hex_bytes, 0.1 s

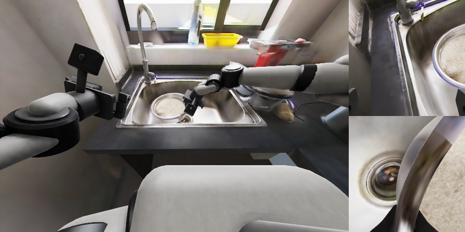R 69 351 387, -31 94 14, -88 -34 34, 13. L -188 169 260, 6 36 93, 95 28 -17, 89. Base. Camera 282, 0 72 70, 100 0 0

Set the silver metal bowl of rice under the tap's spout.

8018198367F97FA7ECFFF800800800800800800025800800800
